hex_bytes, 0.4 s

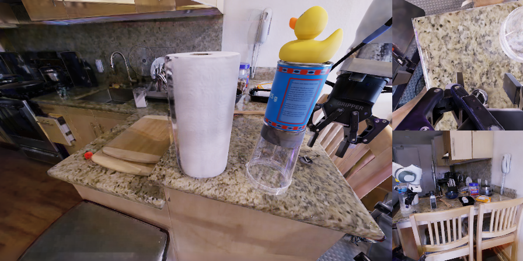R 304 225 272, -28 91 -31, -87 -11 49, 54. Camera 303, -1 53 85, 100 2 0

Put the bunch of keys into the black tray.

6D385A77F88973E8375FA
